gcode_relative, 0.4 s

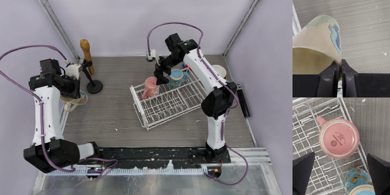R 383 -31 215, 1 70 -72, 100 -1 1, 89. L 264 371 228, 48 -4 -87, -17 -98 -5, 6. Camera -113 16 856, 49 2 -87, -1 -100 -2

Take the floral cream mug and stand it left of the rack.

T1 G91 G1 X-0.3 Y0.2 Z0.8 A0.2 B0.4 C-0.2 S89.2
T2 G91 G1 X0.6 Y24.8 Z-29.4 A0.1 B7.3 C7.1 S0.0
